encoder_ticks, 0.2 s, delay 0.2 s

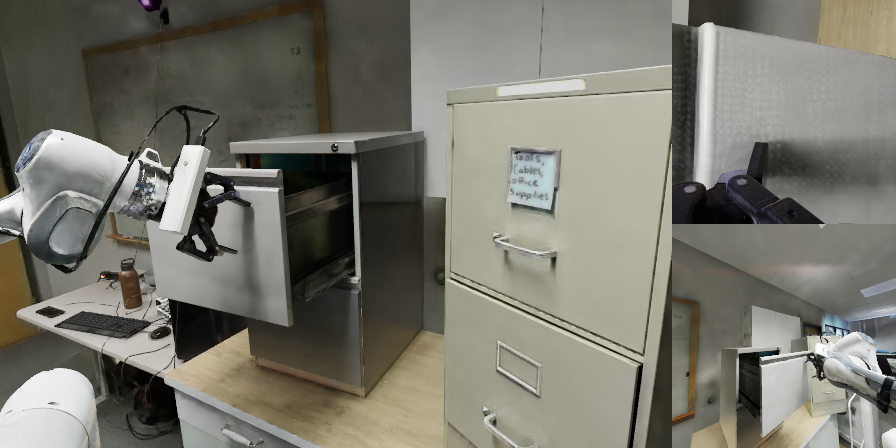R joints 144 85 -142 -160 50 139 -113, 393 32 543, 84 -22 -49, -51 -3 -86, 87. Camera -174 -560 735, 81 54 -23, 55 -83 -5
3684,3017,427,230,2619,3624,767,87

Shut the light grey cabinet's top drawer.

3598,2806,518,342,2684,3754,719,88
